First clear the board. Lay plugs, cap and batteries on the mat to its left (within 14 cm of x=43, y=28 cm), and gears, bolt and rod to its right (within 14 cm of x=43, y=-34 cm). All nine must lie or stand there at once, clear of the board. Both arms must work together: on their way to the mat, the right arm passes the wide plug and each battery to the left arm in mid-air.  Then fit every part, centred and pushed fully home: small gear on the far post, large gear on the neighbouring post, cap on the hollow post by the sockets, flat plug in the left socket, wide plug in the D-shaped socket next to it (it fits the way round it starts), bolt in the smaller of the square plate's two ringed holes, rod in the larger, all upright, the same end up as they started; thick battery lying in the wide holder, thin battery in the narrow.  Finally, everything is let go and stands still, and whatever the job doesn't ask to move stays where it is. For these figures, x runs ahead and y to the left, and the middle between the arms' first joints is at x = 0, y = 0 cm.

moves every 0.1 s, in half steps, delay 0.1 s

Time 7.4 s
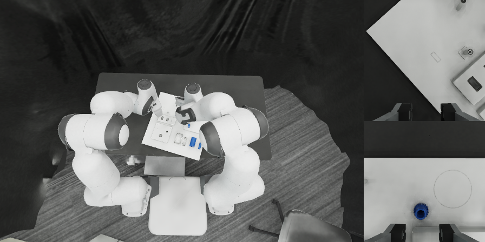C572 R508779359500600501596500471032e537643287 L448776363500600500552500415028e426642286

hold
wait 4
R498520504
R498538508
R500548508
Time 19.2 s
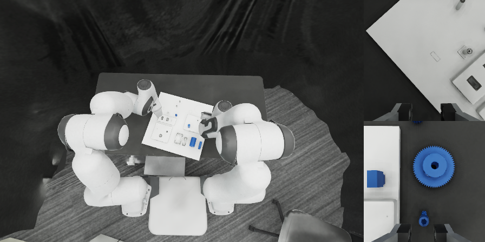C572 R546779336500600501596500472022e549635276 L448776363500600500552500415028e426642286

R402476488498500500510
R378500486500500500506
R384498490
R402496494
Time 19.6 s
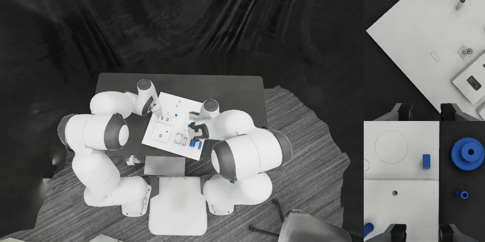C572 R526774333500600501596500472032e544631268 L448776363500600500552500415028e426642286

R410498495
R432500497
R444500498
R464500497
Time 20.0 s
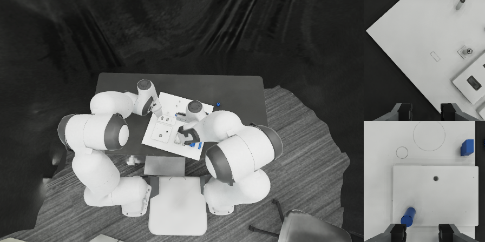C572 R509773332500600501596500472032e540632268 L448776363500600500552500415028e426642286

R474500499
R490500500
hold
hold
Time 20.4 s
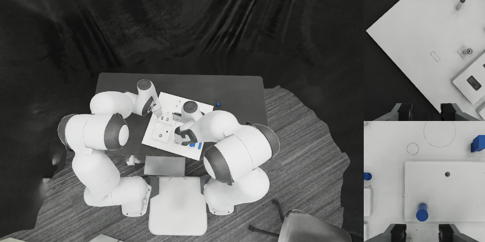C572 R505773332500600501596500472032e538633269 L448776363500600500552500415028e426642286

hold
R500520504
R500540506
R500554508
R500550504
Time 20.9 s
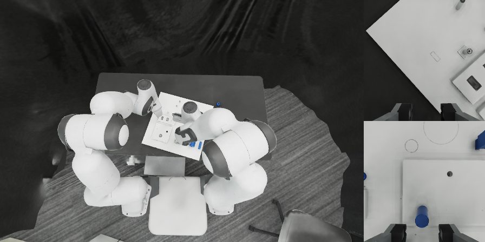C572 R505778332500600500596500472032e537635273 L448776363500600500552500415028e426642286

R498530502
R498520502
R500508502
hold
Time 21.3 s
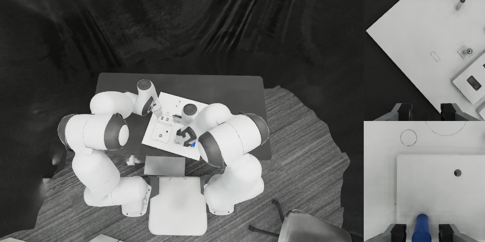C572 R505784332500600500596500472032e535638280 L448776363500600500552500415028e426642286

R500500500500500502468
R500500500500500502468
R500500500500500500484
R500500500500500500485
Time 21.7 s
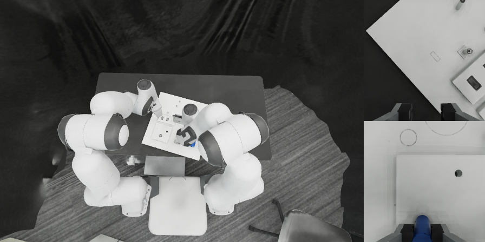C572 R505784332500600500596500472016e535639281 L448776363500600500552500415028e426642286

R500500500500500500485
R500500500500500500485
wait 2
R500490500
R500482500
R500474500
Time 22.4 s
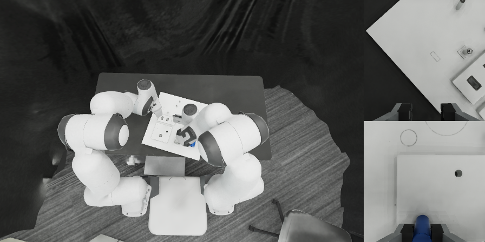C572 R505784333500600500596500472016e535638280 L448776363500600500552500415028e426642286

R500472500
R504456500
R508436498
R546448496 L526502493
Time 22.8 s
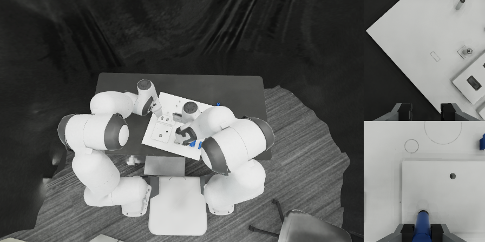C572 R505777333500600501596500472016e538635274 L448776363500600500552500415028e426642286

R582476495 L553502484
R620508496 L593506471
R630510501 L607508468
R630504499 L601510470
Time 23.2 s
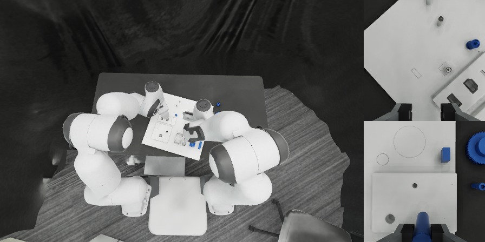C572 R523773333500600500596500471016e543631267 L461777358500600500552500414028e430642286

R628504499 L587510475
R624506501 L565508484
R622506499 L554506488
R596522500 L534504493
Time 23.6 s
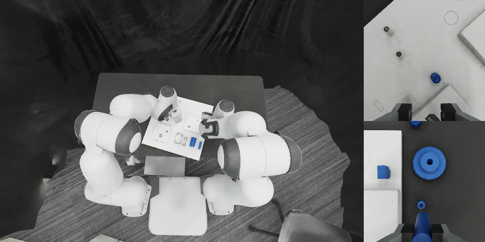C572 R550774332500600500596500471016e550631267 L478778353500600500552500414028e437643286

R570536501 L522504495
R526554503 L508504500
R508556504 L504502500
R496542504
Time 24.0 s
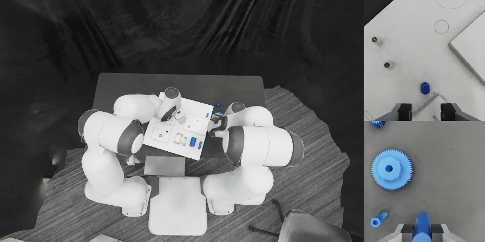C572 R562781332500600500596500472016e554634275 L483778352500600500552500414028e439644286

R498526504
R500508502
hold
hold
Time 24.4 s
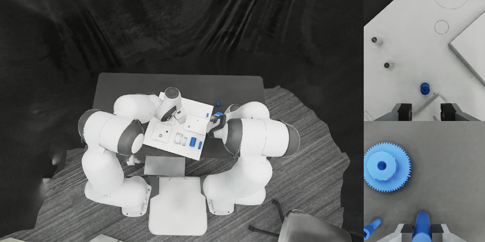C572 R562786332500600500596500472016e555637281 L483778352500600500552500415028e439644286

hold
R500500500500500500514 L506522504
R500500500500500500512 L510542506
R500476502498500500512 L510556506
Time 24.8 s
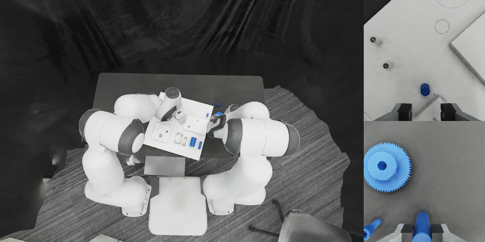C572 R562786332500600500596500472022e554637280 L483781352499600500552500415028e439645288

R498450502 L502552504
R477442521484500503500 L498532504
R457456538472498509500 L500520504
R433484572458498512500 L502508502
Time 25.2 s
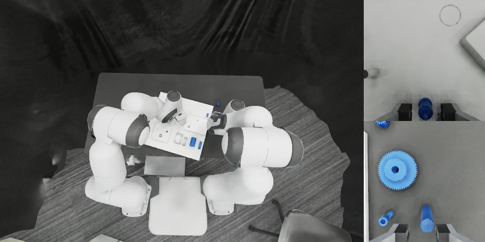C572 R559778334498600494596500472026e553634275 L484790353500600500552500415028e442651294

R425498587451500514500
R431506580452500512500 L498498500500502500472
R441502572458498510500 L498498500500502500472
R458498552468498509500 L498498500500500500486
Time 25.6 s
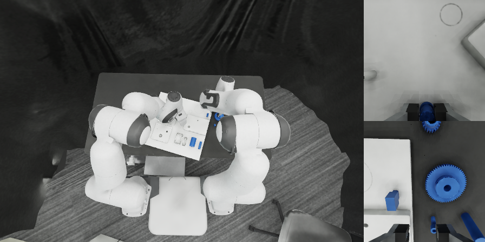C572 R544777349489592462596500473026e551642288 L484791353499600500552500414014e442652294

R464496545474500507500 L498498500500500500487
R475498529482500503500 L494470500500500500487
R483498521486500501500 L490440498500500500487
R494496510494500500500 L446440496
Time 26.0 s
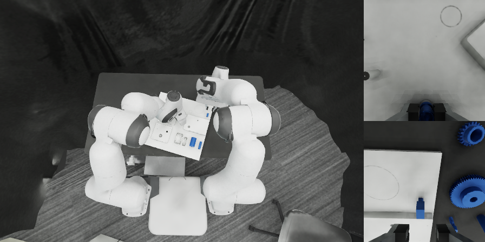C572 R538778357485584448597501474026e550650298 L484790353499600500551501414013e442651294

R500496502 L406462493
R504498498 L368496491
R504498498 L362502493
R504496500 L364498491
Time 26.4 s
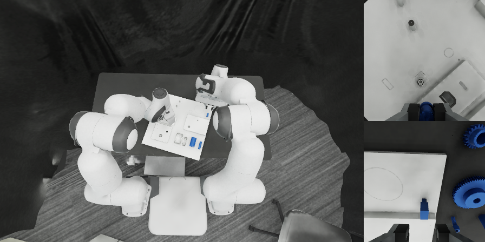C572 R537778358485583446597501474026e550651299 L463781352499600500552501415013e432643286

R502496498 L366498491
L390510494
L412520497
L462544499
